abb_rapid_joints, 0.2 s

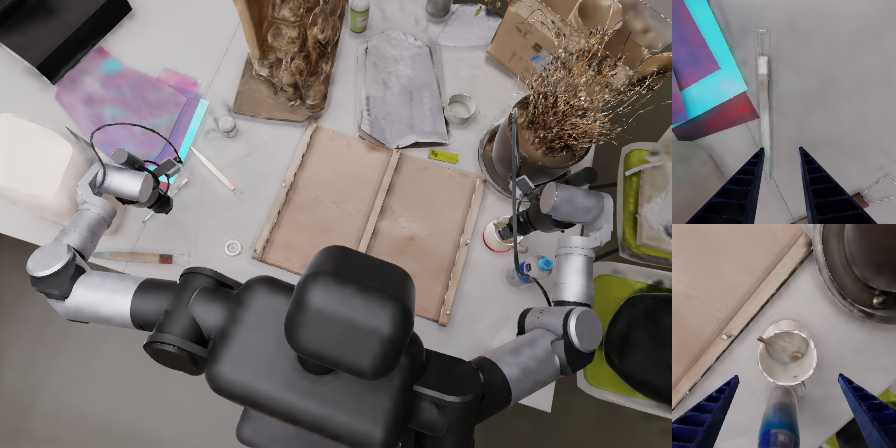R joints -56 -55 32 -61 -70 84 -126, 476 -366 144, 14 13 -98, 70 -71 0, 102. L joints 17 75 1 -88 75 55 117, 240 565 68, 19 4 -98, -35 -93 -11, 36. Camera 15 -22 1318, 25 8 -96, 33 -94 0
T_ROB_R: MoveAbsJ [-55.8,-55.0,32.4,-60.5,-70.2,83.6,-125.9], vmax, fine, tool0;
T_ROB_R: g_MoveTo 101.9;
T_ROB_L: MoveAbsJ [16.7,74.8,0.8,-88.5,74.8,55.3,117.1], vmax, fine, tool0;
T_ROB_L: g_MoveTo 36.1;

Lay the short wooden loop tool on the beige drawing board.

T_ROB_R: g_MoveTo 103.3;
T_ROB_L: MoveAbsJ [14.7,74.4,-0.3,-85.7,75.2,55.7,119.0], vmax, fine, tool0;
T_ROB_L: g_MoveTo 34.8;
